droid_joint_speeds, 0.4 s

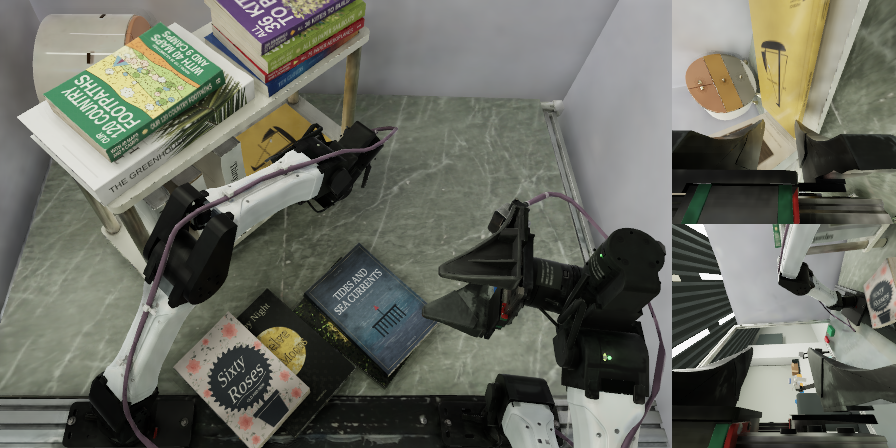R joints -6 29 48 -22 -83 93, 78 -139 390, 23 97 0, -9 2 -100, 86. L joints -43 131 111 -48 -51 16, 439 76 122, 70 39 -59, -41 -46 -79, 44. Camera -180 6 957, 52 -4 -86, -1 -100 4

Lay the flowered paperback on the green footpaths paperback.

[0.00, 0.00, 0.00, 0.00, 0.00, 0.00, 0.00, -0.06, 0.00, 0.01, -0.02, -0.02, -0.05, 0.48]
